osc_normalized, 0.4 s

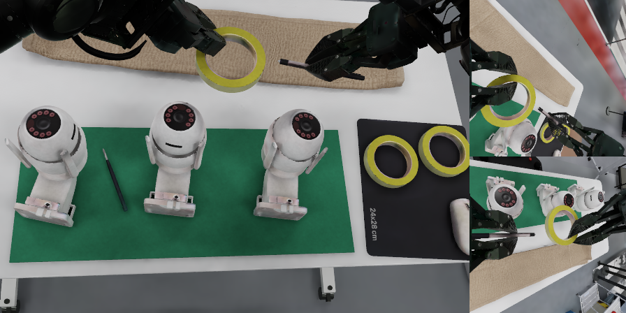R 545 -239 221, 13 56 -82, 98 -20 1, 9. L 584 -81 233, 34 -55 -76, -85 -53 0, 17. Camera 152 -3 851, 35 -15 -93, -5 -99 14

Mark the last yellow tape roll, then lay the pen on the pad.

[-0.064, -0.215, -0.199, 0.065, -0.011, -0.310, 1.00, 0.006, 0.004, -0.002, 0.003, -0.002, 0.005, 1.00]
